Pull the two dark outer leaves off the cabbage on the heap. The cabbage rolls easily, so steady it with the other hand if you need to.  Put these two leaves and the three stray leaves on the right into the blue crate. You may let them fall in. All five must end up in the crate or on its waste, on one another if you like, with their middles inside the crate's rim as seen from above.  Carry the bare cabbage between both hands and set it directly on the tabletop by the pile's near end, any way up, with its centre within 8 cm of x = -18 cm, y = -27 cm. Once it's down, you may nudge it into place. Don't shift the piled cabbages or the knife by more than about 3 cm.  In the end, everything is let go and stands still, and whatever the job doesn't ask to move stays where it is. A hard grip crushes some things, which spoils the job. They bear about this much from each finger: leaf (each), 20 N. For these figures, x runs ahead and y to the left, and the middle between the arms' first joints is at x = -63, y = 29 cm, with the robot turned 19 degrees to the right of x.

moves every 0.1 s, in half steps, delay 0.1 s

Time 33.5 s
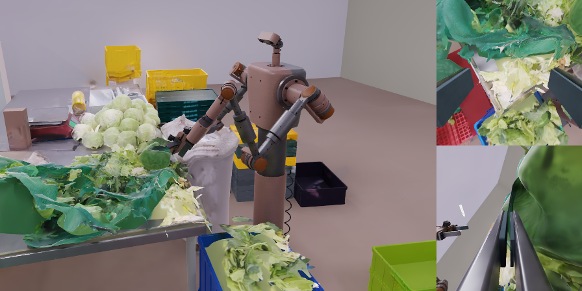C520 R436664701452495412452585521002e500679844 L467633605444581515527501596078e541647609

R510482495
R515472493
R531448490499498502500
R545424489500494504500
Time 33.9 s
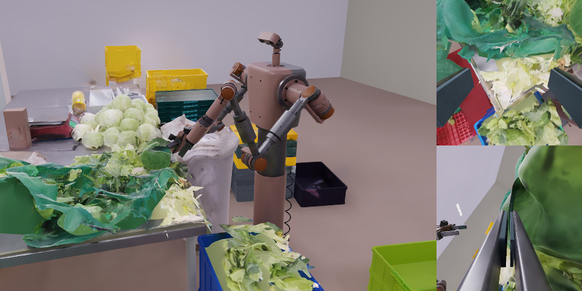C520 R439660700452497412453585523002e499678843 L467633605444581515527501596078e541647609

R557418502508484507500
R564426517516478510500
R565428526519474513500
R567430527520472516500
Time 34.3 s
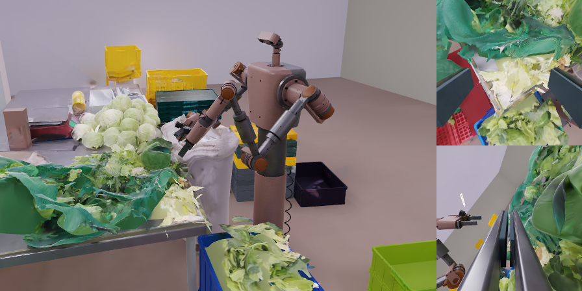C520 R452644701465502406445580522002e489671848 L467633605444581515527501596078e541647609

R566430529520470516500
R566430529520472514500
R566430529520472514500
R567430527519472513500
